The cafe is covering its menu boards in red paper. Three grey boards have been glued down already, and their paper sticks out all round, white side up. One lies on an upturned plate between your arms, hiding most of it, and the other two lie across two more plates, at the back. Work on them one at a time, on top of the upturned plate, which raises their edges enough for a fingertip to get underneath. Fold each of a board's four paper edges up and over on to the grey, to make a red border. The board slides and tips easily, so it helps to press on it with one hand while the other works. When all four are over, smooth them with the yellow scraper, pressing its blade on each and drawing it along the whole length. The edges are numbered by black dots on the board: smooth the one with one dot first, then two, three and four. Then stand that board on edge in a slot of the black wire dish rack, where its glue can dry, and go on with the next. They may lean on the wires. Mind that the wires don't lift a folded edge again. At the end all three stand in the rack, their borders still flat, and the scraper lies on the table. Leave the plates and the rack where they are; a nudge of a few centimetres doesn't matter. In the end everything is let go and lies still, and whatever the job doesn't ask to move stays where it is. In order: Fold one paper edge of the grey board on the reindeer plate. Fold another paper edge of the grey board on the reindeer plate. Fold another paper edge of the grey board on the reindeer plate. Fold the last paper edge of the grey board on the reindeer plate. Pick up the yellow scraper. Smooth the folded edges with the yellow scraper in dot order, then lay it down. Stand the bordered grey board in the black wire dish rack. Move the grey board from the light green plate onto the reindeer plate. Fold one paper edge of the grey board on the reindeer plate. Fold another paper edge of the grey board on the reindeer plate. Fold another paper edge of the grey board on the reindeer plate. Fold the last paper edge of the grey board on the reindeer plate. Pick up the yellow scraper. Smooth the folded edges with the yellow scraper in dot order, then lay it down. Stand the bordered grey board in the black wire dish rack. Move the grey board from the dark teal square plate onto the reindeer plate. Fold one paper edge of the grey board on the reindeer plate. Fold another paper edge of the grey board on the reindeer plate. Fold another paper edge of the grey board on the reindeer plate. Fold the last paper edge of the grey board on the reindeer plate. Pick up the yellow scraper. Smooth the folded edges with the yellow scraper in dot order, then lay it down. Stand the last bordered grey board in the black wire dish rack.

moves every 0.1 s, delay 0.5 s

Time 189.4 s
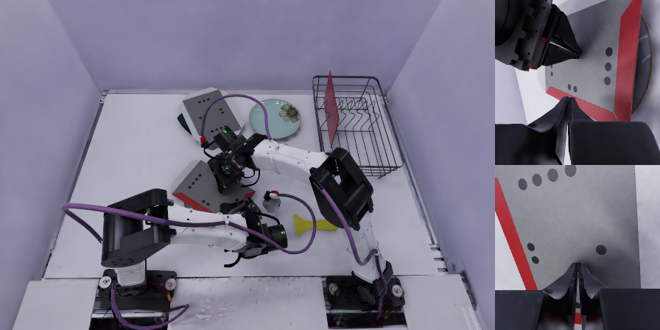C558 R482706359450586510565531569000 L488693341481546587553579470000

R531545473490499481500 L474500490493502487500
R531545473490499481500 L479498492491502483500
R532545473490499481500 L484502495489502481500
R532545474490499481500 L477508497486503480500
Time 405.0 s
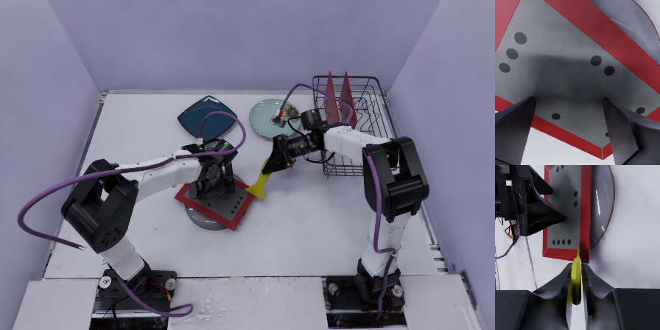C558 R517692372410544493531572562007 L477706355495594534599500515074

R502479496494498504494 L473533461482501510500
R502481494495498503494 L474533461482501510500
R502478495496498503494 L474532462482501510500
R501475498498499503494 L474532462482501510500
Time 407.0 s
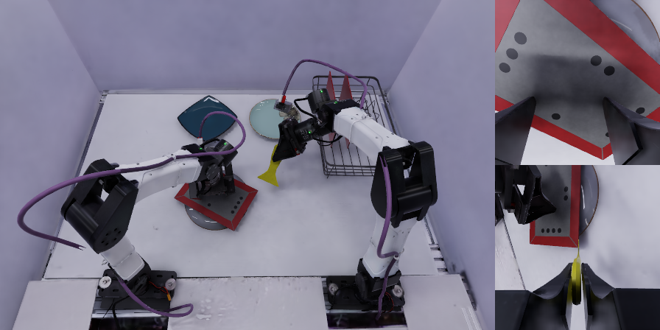C558 R523682374418558499537554575007 L477706355495594533599500515074

L473533461482501511500
R500500495507499496494 L474533461482501511500
R500501491513498491494 L474533461482501511500
R500501486519497488494 L473534460482501511500
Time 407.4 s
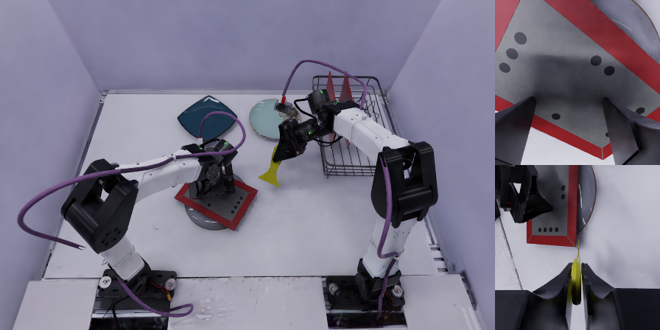C558 R523682374419558500537553576007 L477706355495594533599500515074

R500500488523497486494 L473534460482501511500
R503503491524498485494 L473534460482501511500
R504506493524499484494 L473533461482501511500
R505509493524500483494 L473533461482501511500
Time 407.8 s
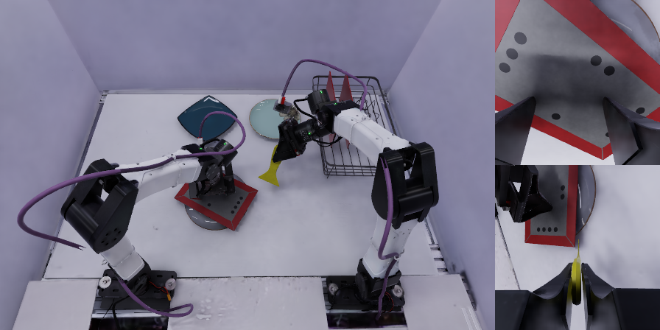C558 R523683372420561501538548579007 L477706355495594533599500515074

R504509493525500483494 L473533461482501511500
R504509493525500483494 L473534460482501511500
R503507495526501484494 L473534460482501511500
R502508497526501484494 L473534460482501511500
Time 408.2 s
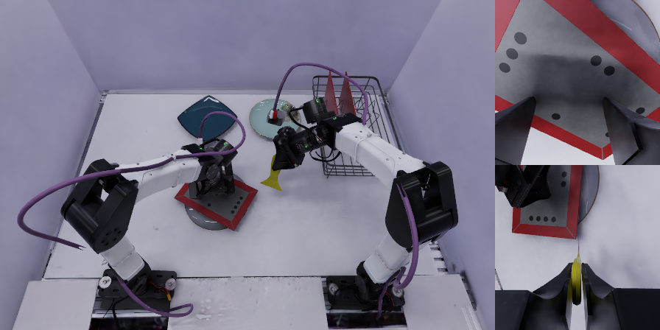C558 R522681365428569511537524590007 L477706355495594533599500515074

R502508498526502484494 L473533461482501511500
R501508499526502484494 L474533461482501511500
R500507500526503484494 L474533461482501511500
R499506501527504484494 L473534460482501511500
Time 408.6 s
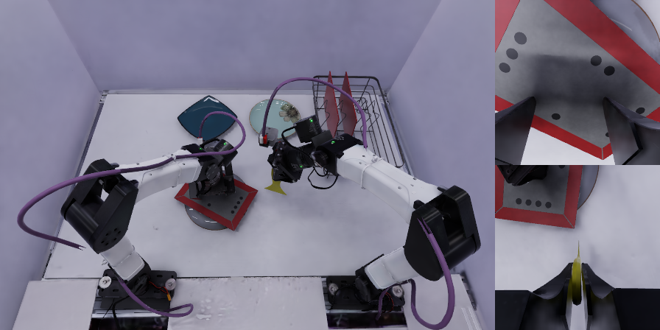C558 R522683357438574525534497594007 L477706355495594533599500515074

R498505502527504484494 L473534460482501511500
R498504504528505485494 L473534460482501511500
R499503504528505485494 L473533461482501511500
R499501504529505486494 L473533461482501511500
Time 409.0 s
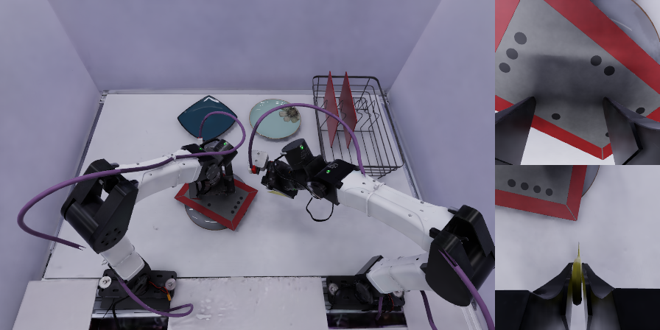C558 R521687350447576539527472592007 L477706355495594533599500515074

R499500504529505486494 L473533461482501511500
R499501503529506486494 L473534460482501511500
R499502502529506485494 L473534460482501511500
R500503500528506485494 L473534461482501511500
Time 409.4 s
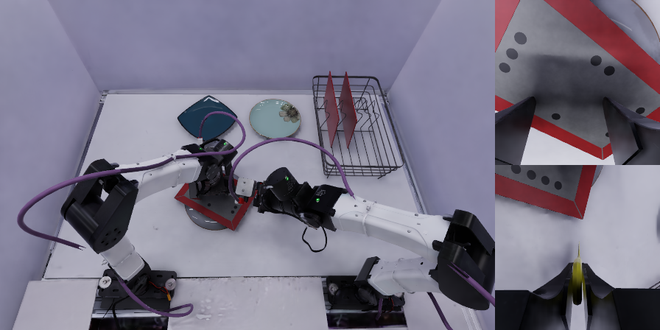C558 R519690346455573552517450585007 L477706355495594533599500515074

R501500499529506485494 L474533461482501511500
R502500499529507486494 L474533461482501511500
R502502499529507486494 L473533461482501511500
R504510501523507491494 L473534460482501511500
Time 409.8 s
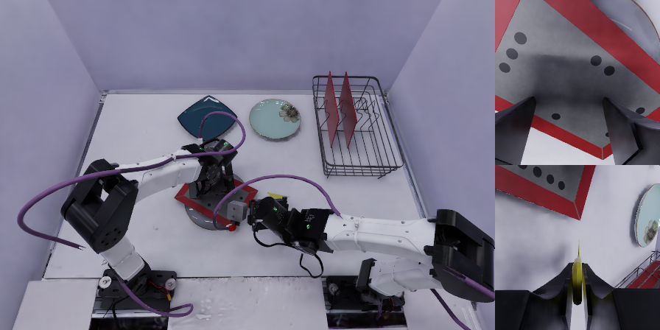C558 R516691341463562569505427568007 L477706355495594533599500515074

R506515504516507495494 L473534460482501511500
R507513506511508500494 L473534460482501511500
R504511507508507502494 L473533461482501511500
R503511505506506503494 L473533461482501511500
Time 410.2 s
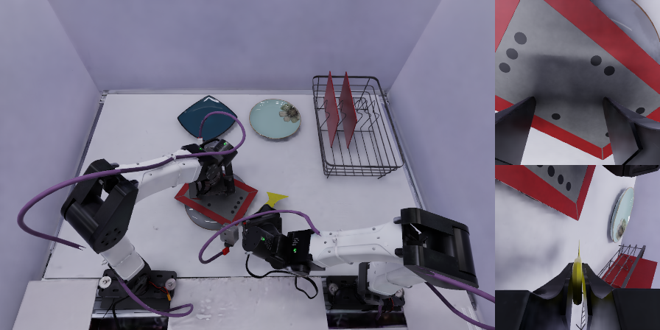C558 R514694338469549581491413549007 L477706355495594533599500515074

R504512504505505502494 L473533461482501511500
R505512503504505501494 L473534460482501511500
R505511503504505500494 L473534460482501511500
R505511503504505500494 L473533461482501511500
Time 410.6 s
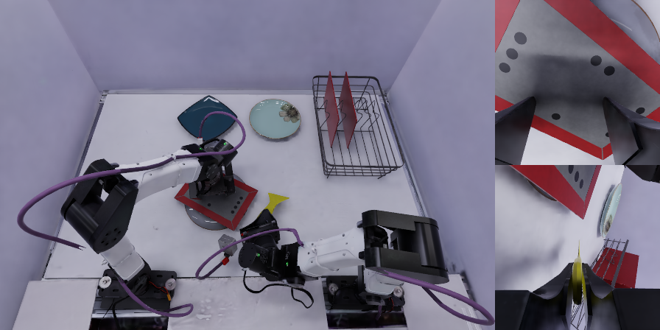C558 R515699338472542587487409540007 L477706355495594533599500515074

R506512503504505499494 L474533461482501511500
R507512503503505499494 L473533461482501511500
R507508503503505499494 L473534460482501511500
R507505503503505499494 L473534460482501511500
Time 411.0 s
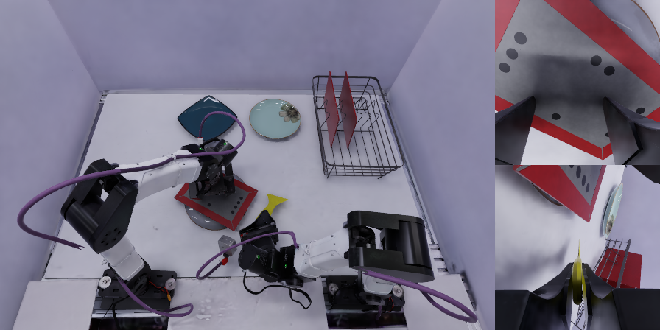C558 R514702338472540587489409539007 L477706355495594533599500515074

R507504503503505499494 L473534460482501511500
R507504503503505499494 L473533461482501511500
R507504503503505499494 L473533461482501511500
R507504503503505499494 L474533461482501511500
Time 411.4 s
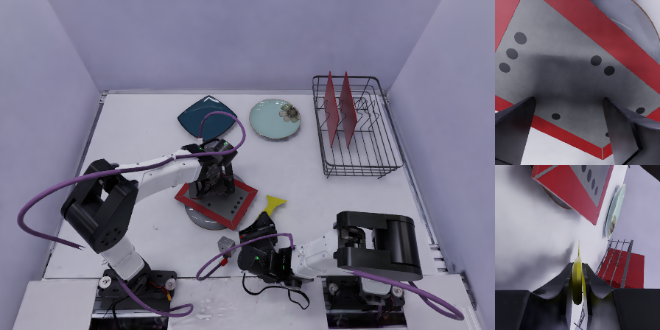C558 R514705338472540587489409539007 L477706355495594533599500515074

R506503503503504499494 L473534460482501511500
R504501502502503501494 L473534460482501511500
R502499501502502502494 L473534460482501511500
L474533461482501511500
L473533461482501511500
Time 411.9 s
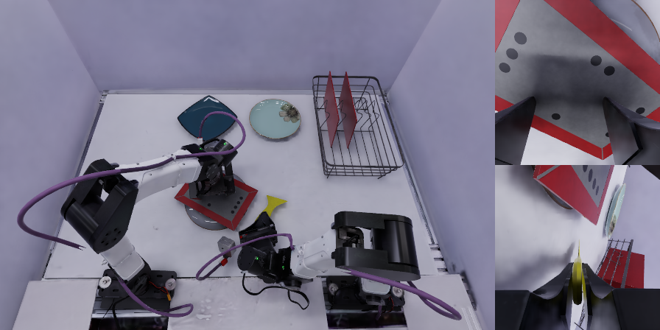C558 R515706338474540588488408538007 L477706355495594533599500515074

L473533461482501511500
L473534460482501511500
L473534460482501511500
L473534460482501511500
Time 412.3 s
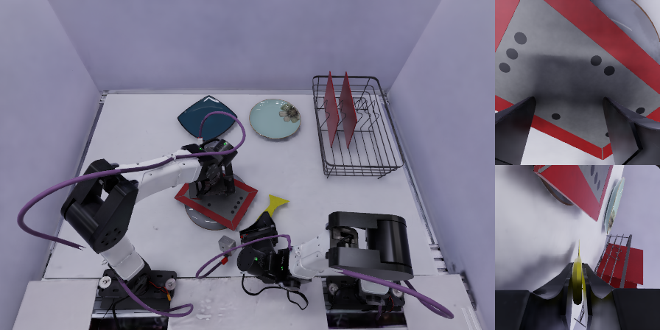C558 R516705339476537590490407536007 L477706355495594533599500515074

R500501500499500499540 L480525471487501508500
R500501500499499499540 L487516481491501505500
R499500500499499499538 L493509490495500503500
R499500500499499499507 L499501500500500500500
L498487499
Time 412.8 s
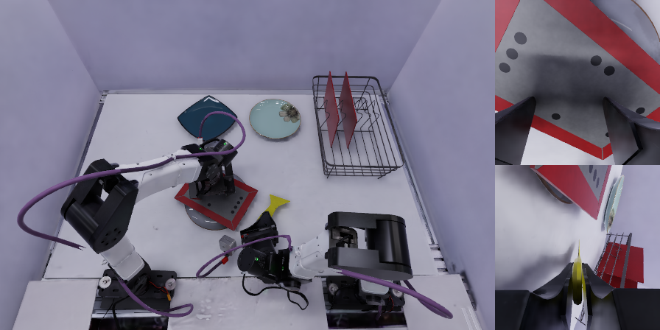C558 R516706339476537590490407536007 L477706355495594533599500515074

L496472499
L496464499
R500500497493499498500 L484461501
R500500494486499497500 L471463501
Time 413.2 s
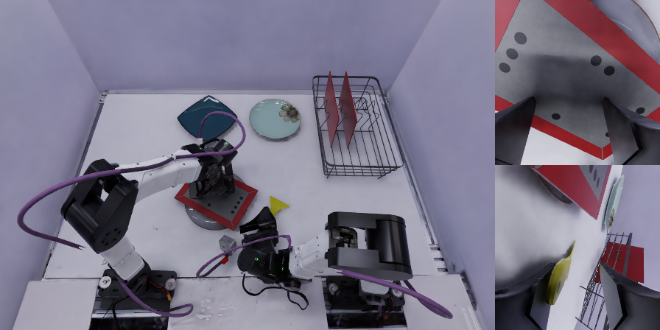C558 R516706339476537590490407536050 L477706355495594533599500515074

R498499493485500498500 L467471500
R496497493484500500500 L464478502498502501500
R499501494484501498500 L464484503498504500500
R504504493483501496500 L459487505498505499500
